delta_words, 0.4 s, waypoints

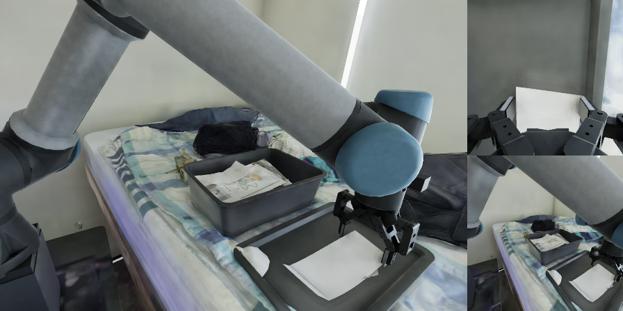R 282 328 352, 4 100 -4, 53 -5 -85, 77. Camera 422, 2 38 93, 100 -6 0

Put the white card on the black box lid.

R right 1 down 14 near 2 tipaway 0 close 40
